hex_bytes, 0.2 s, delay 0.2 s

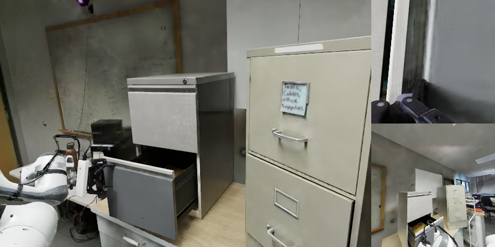R -340 464 1010, 75 29 59, -14 95 -29, 88. Camera 735, -1 23 97, 100 5 0

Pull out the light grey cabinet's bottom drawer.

8177D07BE83580D80E006
